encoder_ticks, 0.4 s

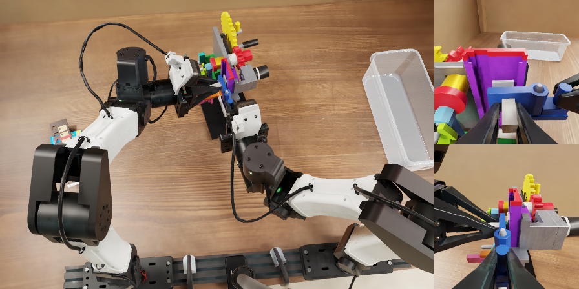R joints 52 88 28 55 40 3, 322 -7 199, 97 21 -7, 21 -98 -1, 10. L joints -10 100 56 13 65 29, 376 29 197, 20 -96 -21, -98 -21 0, 16. Camera -41 47 891, 37 -2 -93, -8 -100 -1
2641,3051,2368,2672,2502,2085,10,1936,3187,2684,2198,2787,2374,16

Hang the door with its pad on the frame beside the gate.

2641,3051,2368,2672,2502,2086,9,1936,3187,2684,2198,2788,2374,17
